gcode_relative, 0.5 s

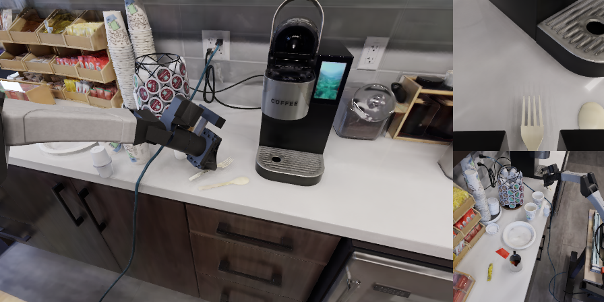R 537 -388 29, 62 -45 -65, -58 -81 0, 8. Camera 70 -580 453, 77 24 -59, 30 -95 0

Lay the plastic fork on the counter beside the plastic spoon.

G91 G1 X-0.5 Y-0.2 Z-0.4 A0.3 B-0.1 C0.0 S1.8
